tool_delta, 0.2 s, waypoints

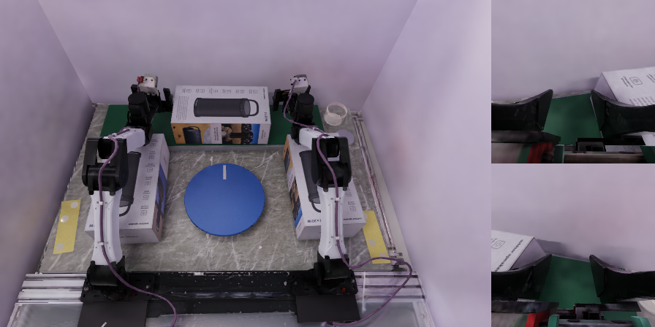R 194 830 879, -22 6 97, 98 0 22, 84. L -295 825 855, 12 6 99, 99 -1 -12, 85. Camera 956, 4 83 55, 100 -5 0

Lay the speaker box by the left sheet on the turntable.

R518499437499500500500 L517482461501501501499
